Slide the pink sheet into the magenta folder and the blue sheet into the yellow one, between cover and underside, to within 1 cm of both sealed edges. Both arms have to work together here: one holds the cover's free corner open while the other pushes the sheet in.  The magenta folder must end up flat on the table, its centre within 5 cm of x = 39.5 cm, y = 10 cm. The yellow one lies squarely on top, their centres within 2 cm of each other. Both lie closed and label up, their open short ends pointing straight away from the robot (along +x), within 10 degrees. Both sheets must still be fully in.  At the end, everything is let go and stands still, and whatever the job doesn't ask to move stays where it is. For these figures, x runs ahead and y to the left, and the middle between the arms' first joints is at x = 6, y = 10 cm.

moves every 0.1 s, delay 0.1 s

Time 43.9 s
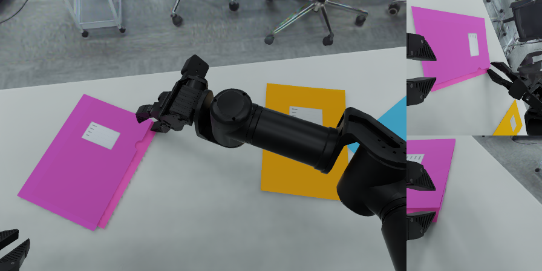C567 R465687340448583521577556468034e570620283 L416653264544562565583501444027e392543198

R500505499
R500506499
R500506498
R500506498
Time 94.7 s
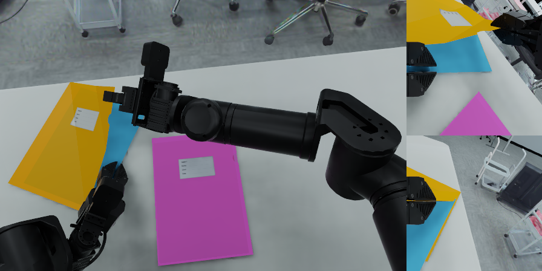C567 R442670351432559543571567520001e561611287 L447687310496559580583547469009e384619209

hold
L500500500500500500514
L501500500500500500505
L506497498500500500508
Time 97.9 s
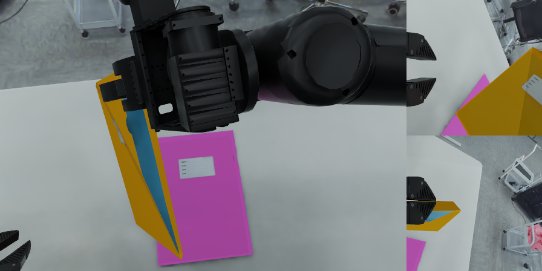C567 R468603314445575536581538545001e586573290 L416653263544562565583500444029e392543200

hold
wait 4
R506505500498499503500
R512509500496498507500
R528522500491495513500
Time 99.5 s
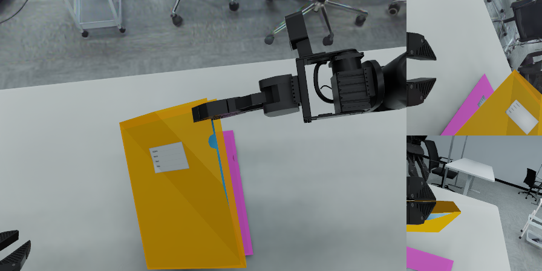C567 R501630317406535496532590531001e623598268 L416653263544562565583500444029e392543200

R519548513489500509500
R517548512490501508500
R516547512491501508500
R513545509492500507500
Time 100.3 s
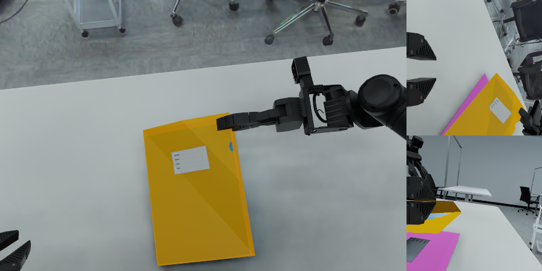C567 R511662326402516492515598515001e614611271 L416653263544562565583500444029e392543200

R503530501
R503528501499500498500
R503527501500500497500
R504522502503500496500
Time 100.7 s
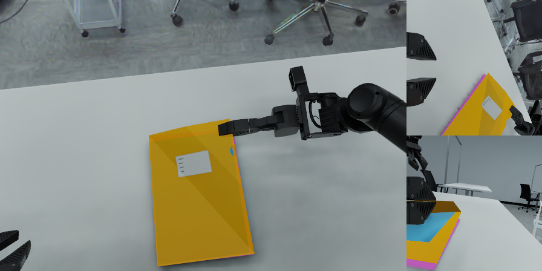C567 R513671327402517492516598515001e610614272 L416653263544562565583500444029e392543200

R504519501504500495500
R503513500503500495500
R503510499502500496500
R502506499
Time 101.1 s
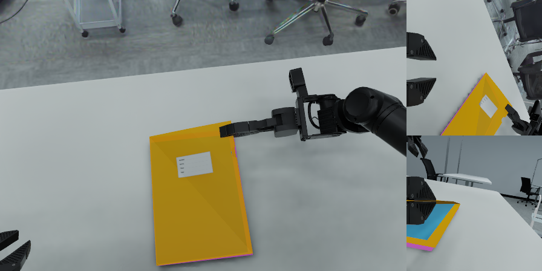C567 R514677329403524494522595521001e610615272 L416653263544562565583500444029e392543200

R501504498
R500504498
R500503498
R500503498
R500503498
R500503498
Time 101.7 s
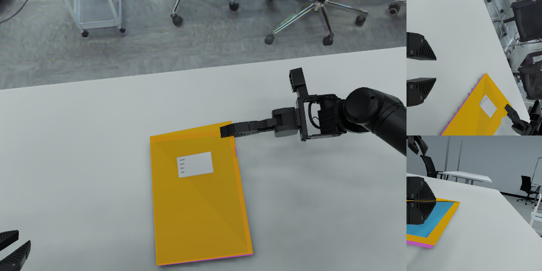C567 R514677329403525494523595521001e610615272 L416653263544562565583500444029e392543200

R500502498
hold
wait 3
R500500500500500500514
R500500500500500500507
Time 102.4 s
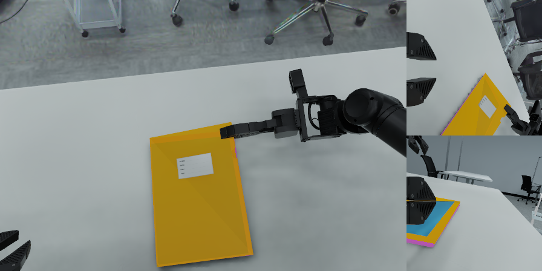C567 R514678328403525493523595521002e610615272 L416653263544562565583500444029e392543200

R500500500500500500505
hold
hold
hold
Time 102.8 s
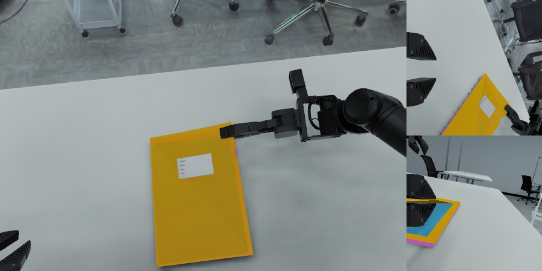C567 R514678328403525493523595521006e610615272 L416653263544562565583500444029e392543200

R503499500500500500505
R506499500500500500505
R516496501499500500505
R524493502
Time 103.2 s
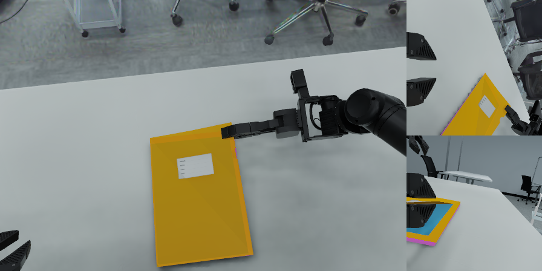C567 R516677327403524493522595520010e611614272 L416653263544562565583500444029e392543200

R525494507497501493500
R521496508494501487500
R511494511492501484500
R505496512490501482500
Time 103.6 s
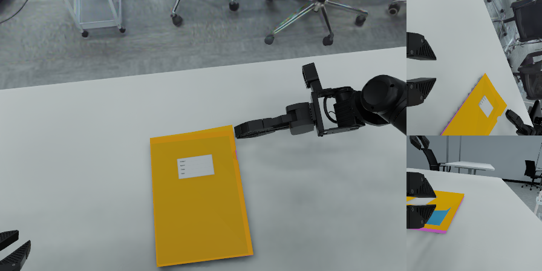C567 R525677329407537492536592513011e612610273 L416653263544562565583500444029e392543200

R490496507494500489500
R480497505498500495500
R480504499
R481504499
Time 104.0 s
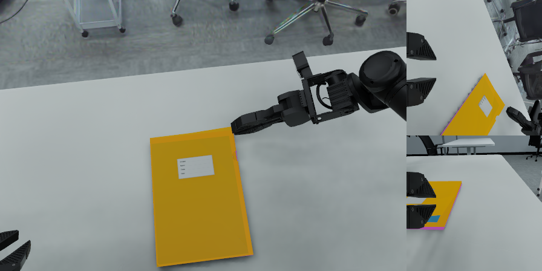C567 R520678331414550489550587506011e607607278 L416653263544562565583500444029e392543200

R489509499
R495512498
R499514500
R500514500
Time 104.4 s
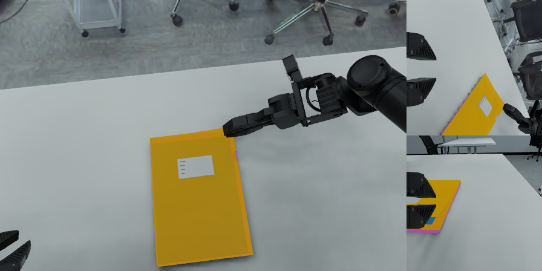C567 R517682331414550489549587506011e604609279 L416653263544562565583500444029e392543200

R499511500
R500508500
R500504500
hold
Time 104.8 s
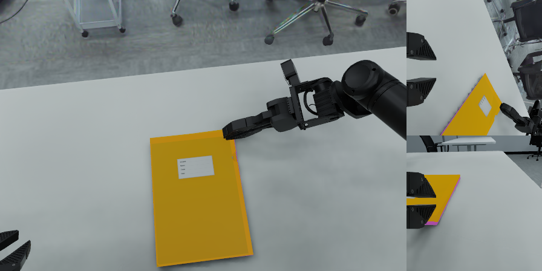C567 R517685331414550489549587506011e603610279 L416653263544562565583500444029e392543200

hold
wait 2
R501495501
R503490501
R512479501
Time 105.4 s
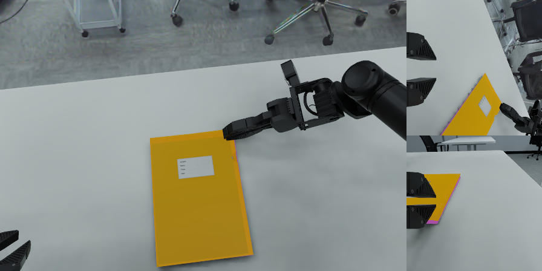C567 R518684330414550489550587506011e605609278 L416653263544562565583500444029e392543200

R520470501501502501500
R537467500501505501507
R549469497501506500507
R560472496501507499511
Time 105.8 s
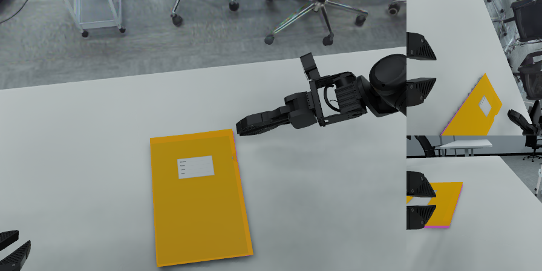C567 R531674330414550493550587503016e615604272 L416653263544562565583500444029e392543200

R561471494501507500508
R559474494500507501510
R555475495500507501507
R540482497501505500506
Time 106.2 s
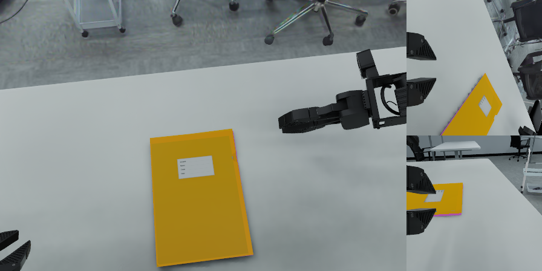C567 R555664328413549501549587498026e627598263 L416653263544562565583500444029e392543200

R527487499501503499500
R510493499
R504496502
R501497501
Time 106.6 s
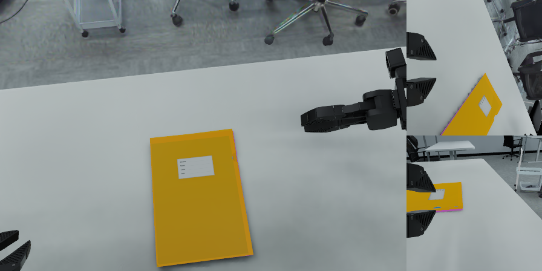C567 R562662328414550504550587497029e630595259 L416653263544562565583500444029e392543200

R500497501
R500497501
R500497501
R500498501
hold
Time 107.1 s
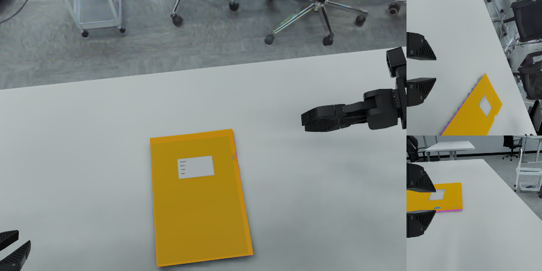C567 R562661328414550504550587497029e630595259 L416653263544562565583500444029e392543200

hold
hold
hold
hold
